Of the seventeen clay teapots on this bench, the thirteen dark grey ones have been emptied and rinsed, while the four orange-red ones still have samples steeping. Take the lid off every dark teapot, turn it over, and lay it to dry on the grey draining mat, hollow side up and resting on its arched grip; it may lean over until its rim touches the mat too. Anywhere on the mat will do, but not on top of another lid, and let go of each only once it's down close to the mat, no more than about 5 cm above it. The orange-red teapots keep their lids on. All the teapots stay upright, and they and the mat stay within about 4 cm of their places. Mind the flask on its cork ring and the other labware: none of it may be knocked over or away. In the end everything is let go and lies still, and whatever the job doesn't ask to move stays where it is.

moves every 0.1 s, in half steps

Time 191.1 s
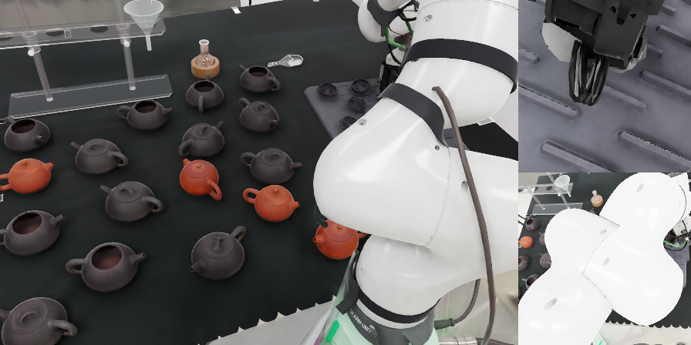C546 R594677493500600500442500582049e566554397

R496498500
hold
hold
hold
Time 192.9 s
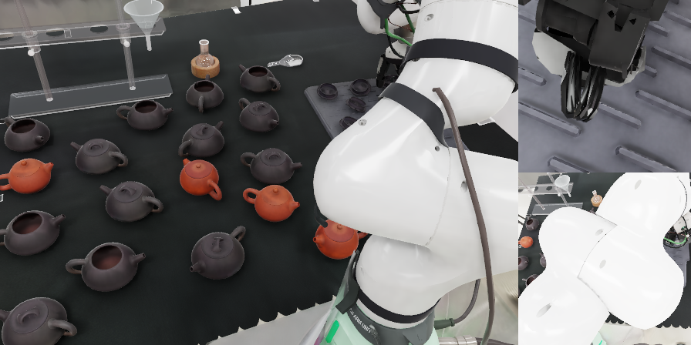C546 R592671494500600501442499582066e565550395

R396388446510488497500
R359396422518478494500
R338408408525472491500
R325426397531466489500
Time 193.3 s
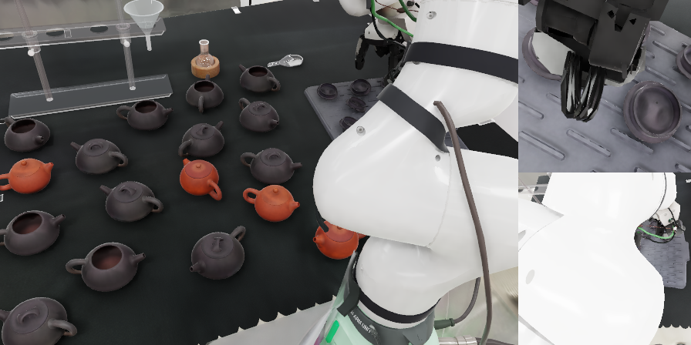C546 R572655488500600508434494575066e558535384

R322438387535464488500
R317450384539460490500
R317456384541458490500
R318464386541458492500
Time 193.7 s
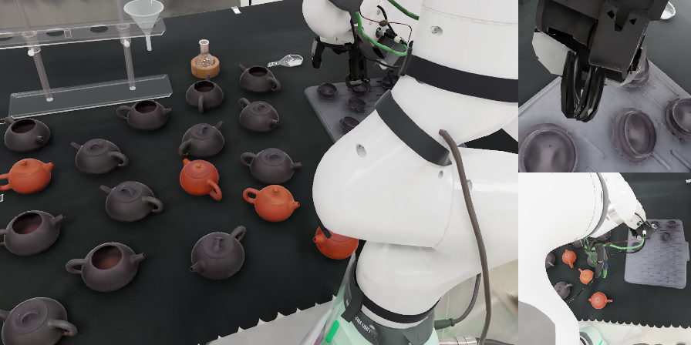C546 R545648475502597526419486557066e548522366

R316466388542458494500
R316472392542458496500
R319474396540456496500
R319478398540456496500
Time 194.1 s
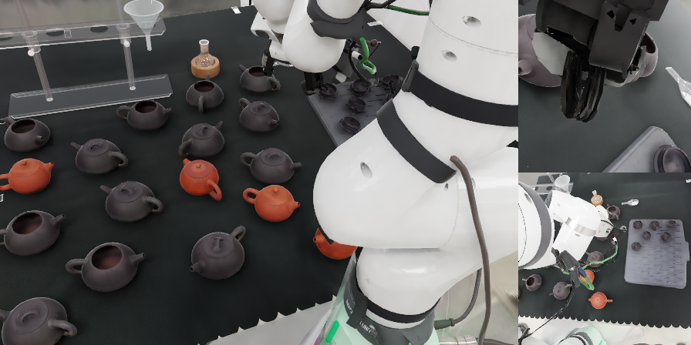C546 R517645462499589545408482534066e542517353

R319480400540456496500
R315484402540456498500
R315488402540456498500
R315492402540456496500
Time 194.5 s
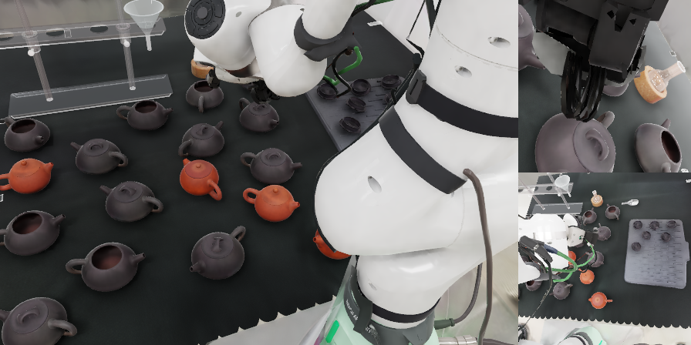C546 R488644449489579560402481508066e537515346

R313494404542454494500
R309498405540454494500
R308506407540454496500
R306520409536456496500
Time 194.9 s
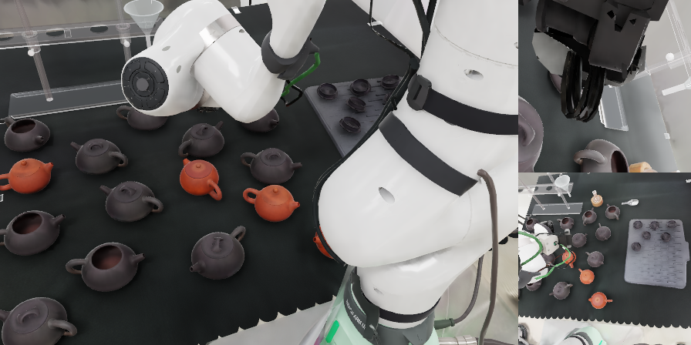C546 R464642436480568571402486485066e532515343

R302530413534456499500
R305540421530460499500
R308546427526462499500
R333550438520468500500
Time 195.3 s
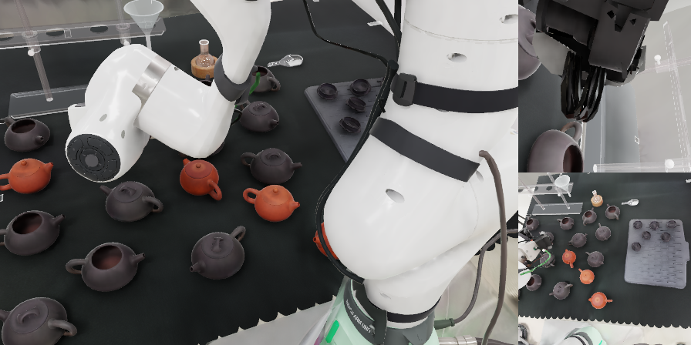C546 R434643422465554577408497461066e521520350

R354550448516474500500
R394544464510482503500
R421536476506486503500
R450524485504490504500
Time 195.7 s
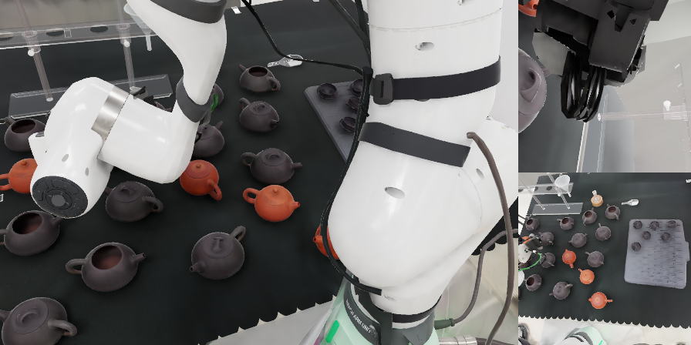C546 R419648416460550577411500453066e512527357

R471516491502492504500
R481510492502492504500
R485508489500492504500
R487508489500494504500
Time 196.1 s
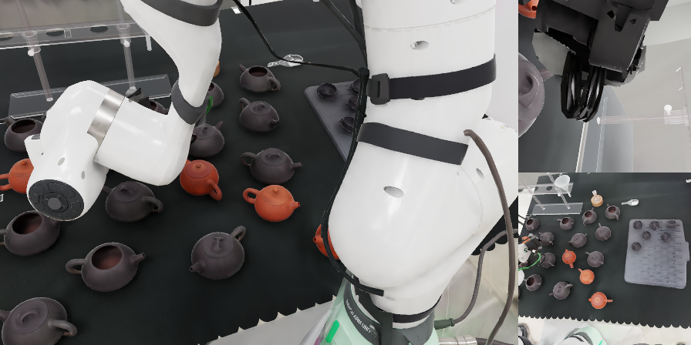C546 R417649417459549577412501453066e510528358

R487508489500494504500
R489510491500494504500
R493510493
R498508496
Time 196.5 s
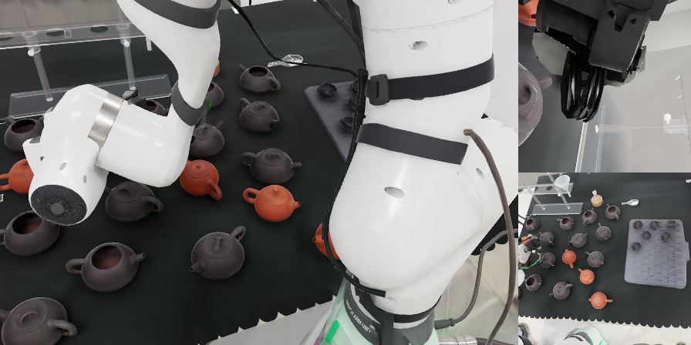C546 R416649415457548576413500451066e510528358

R500506498
hold
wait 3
R503504508
R506510516
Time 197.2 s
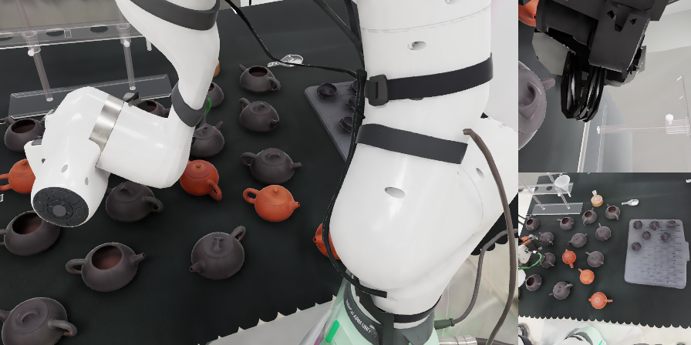C546 R416650416456548576413499450066e509529359

R510528539502496502500
R512546559504494504500
R512568575507492505500
R508586584505492506500
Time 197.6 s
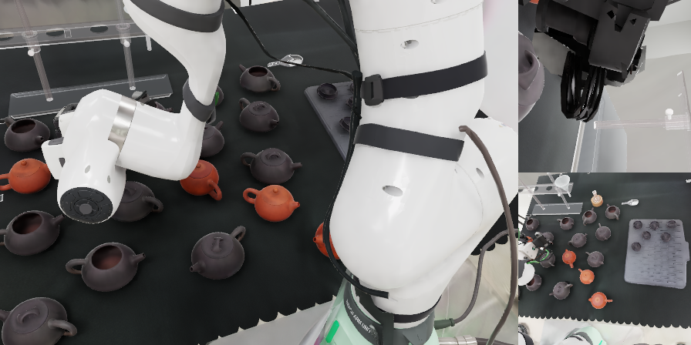C546 R417653422452545576415500447066e508531362

R499588574504496504500
R490584565
R485566548
R483552534
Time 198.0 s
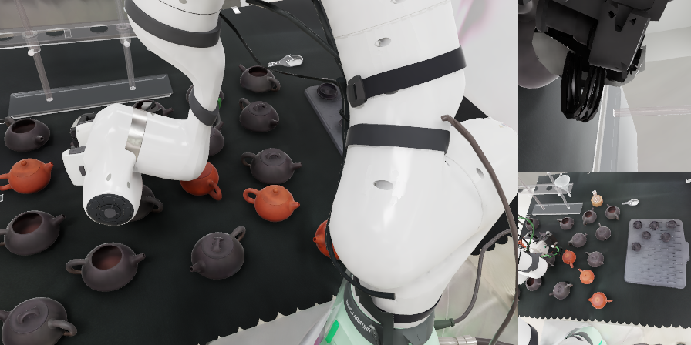C546 R418667431450544574417499444067e503540371

R486534523
R490522517
R493510513
R497502510
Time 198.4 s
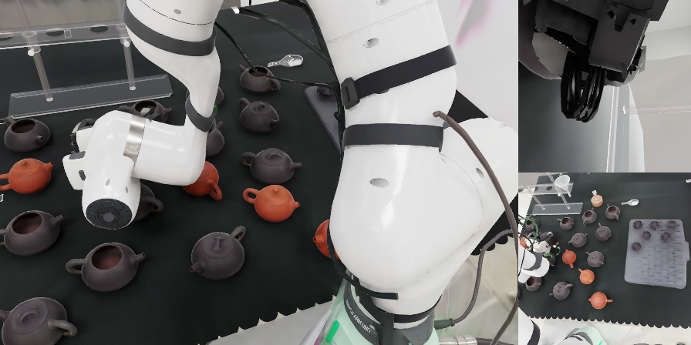C546 R416671433450544574417499444067e501544374

R499496508
R499496508
R499496506
R499496506
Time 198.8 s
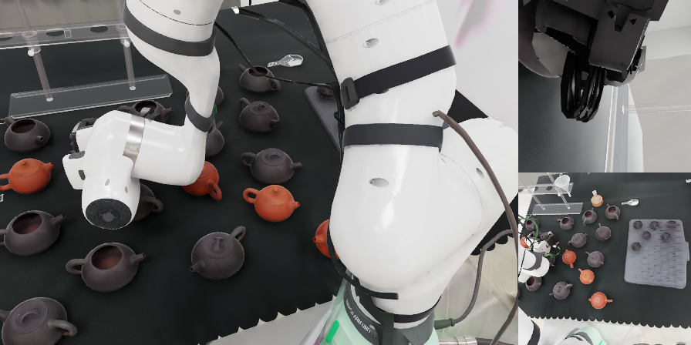C546 R416671434450543575417499445067e501544374

R498498504
R498500502
hold
hold
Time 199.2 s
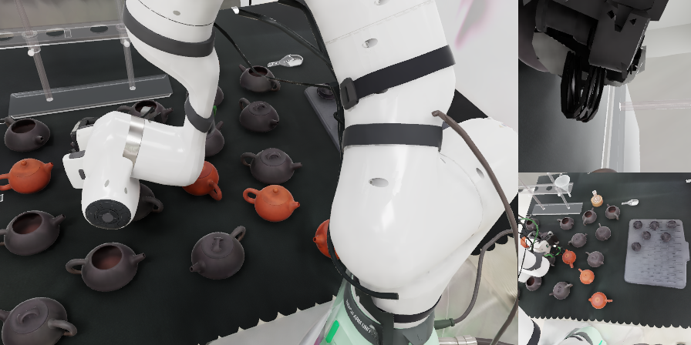C546 R416671434450542576416500445067e501545374

hold
hold
hold
hold
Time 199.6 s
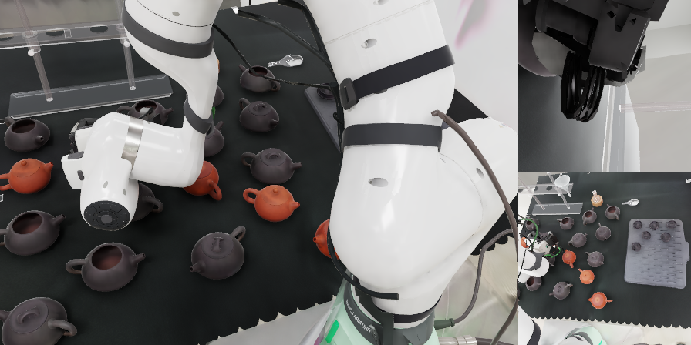C546 R416671434450542576416499445067e501545374

R504500502
R504500502
R504500502500498500466
R504498502500498500466
R502498500500498500474
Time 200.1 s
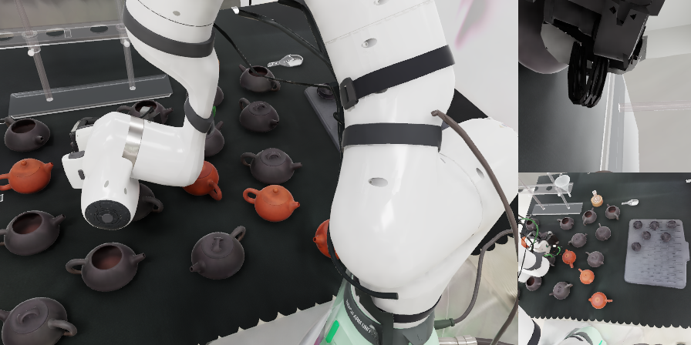C546 R416671434450542576417499445052e501545374

R502500498498500500485
R502500498498500500486
R504500498498500500486
R504502498
R504502498
R504502498
R504502498
R504502498
R502502496
R502502496
R502502496
R502502496
R502502496
R502502496
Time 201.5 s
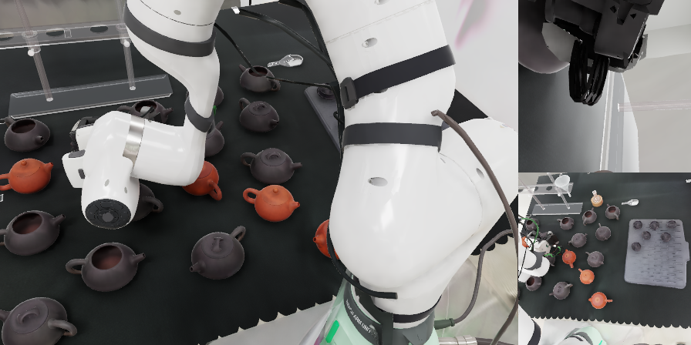C546 R416671435450542576416499445051e501545375

R502502498
R502502498
R502502498
R502502498
hold
R502504498500500498514
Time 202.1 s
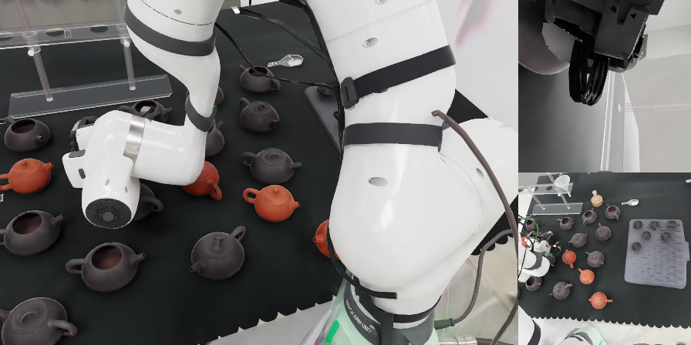C546 R416671434450542575417499445051e502545374

R502506498500500500512
R502506498500500500509
R500504500500500500505
R500504500502500500505
hold
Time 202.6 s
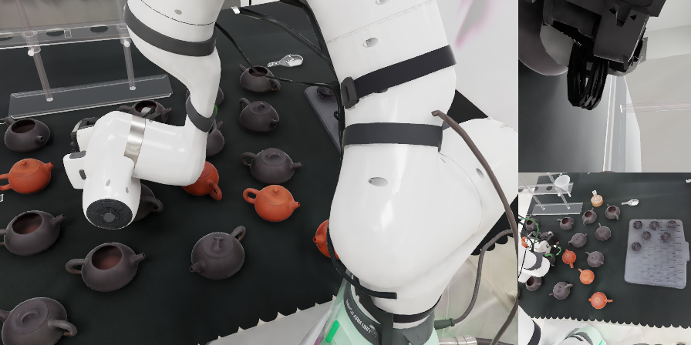C546 R416671434450543575417499445054e502545374

hold
R498500504
R496500504
R496500504
R496500504
R496500504
R496500504
R496500504
R496500504
R496500504
